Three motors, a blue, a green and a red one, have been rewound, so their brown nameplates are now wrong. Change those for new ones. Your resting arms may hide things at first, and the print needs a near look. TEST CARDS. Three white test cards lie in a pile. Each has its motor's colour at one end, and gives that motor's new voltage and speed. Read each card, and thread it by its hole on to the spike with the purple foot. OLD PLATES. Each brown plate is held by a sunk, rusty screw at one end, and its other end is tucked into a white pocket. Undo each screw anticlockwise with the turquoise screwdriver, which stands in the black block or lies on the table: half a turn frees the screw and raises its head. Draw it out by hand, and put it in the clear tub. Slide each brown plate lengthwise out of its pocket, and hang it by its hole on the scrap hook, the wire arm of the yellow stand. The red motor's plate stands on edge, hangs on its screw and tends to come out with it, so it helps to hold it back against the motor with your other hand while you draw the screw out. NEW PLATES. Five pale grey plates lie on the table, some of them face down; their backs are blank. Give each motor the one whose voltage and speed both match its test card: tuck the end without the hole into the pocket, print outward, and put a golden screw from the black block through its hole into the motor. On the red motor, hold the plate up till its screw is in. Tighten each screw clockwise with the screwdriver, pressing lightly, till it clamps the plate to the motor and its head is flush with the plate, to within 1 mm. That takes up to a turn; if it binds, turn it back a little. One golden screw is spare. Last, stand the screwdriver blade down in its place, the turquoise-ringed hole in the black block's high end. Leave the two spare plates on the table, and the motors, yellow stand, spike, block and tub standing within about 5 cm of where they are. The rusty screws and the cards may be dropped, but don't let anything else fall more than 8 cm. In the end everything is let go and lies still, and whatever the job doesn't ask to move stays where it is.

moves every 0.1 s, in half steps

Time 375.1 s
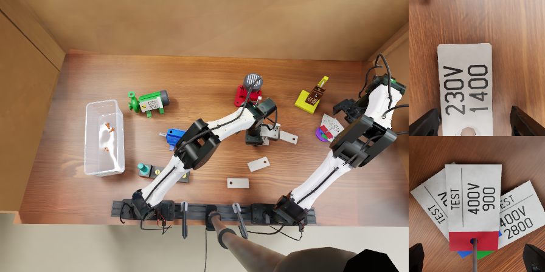C569 R639716349498600499551500414079 L555734337530595493485498401055

L521454511506500490500
L521454513508500490500
L523454513507500488500
L523454513507500488500
L523456513508500490500
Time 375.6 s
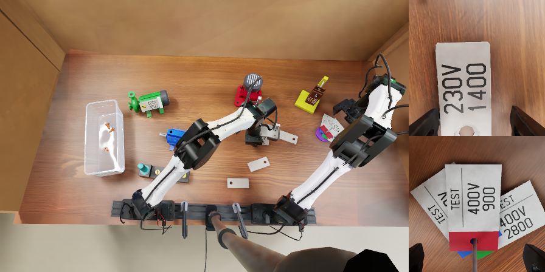C569 R639716349498600499551500414079 L554734337530595493485497401055

L521456511506500490500
L519462511506500490500
L510472508504498492500
L508476504504500494500
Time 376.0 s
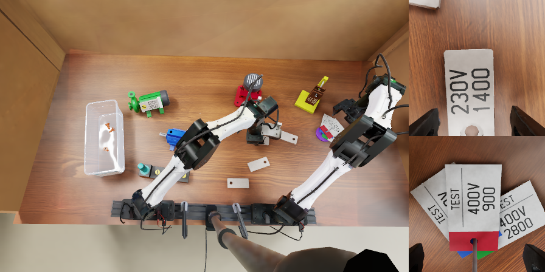C569 R639716349498600499551500414079 L556732338531595494485499401055

L506476504504500494500
L506476504502500494500
L504480502
L502490500
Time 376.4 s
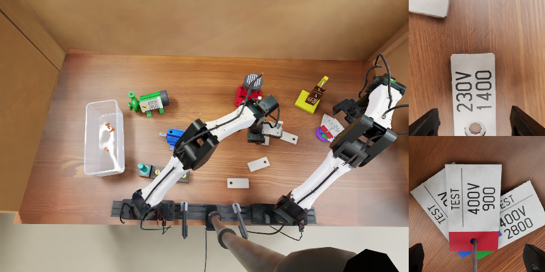C569 R639716349498600499551500414079 L557729339533594495485500401055

hold
hold
hold
hold
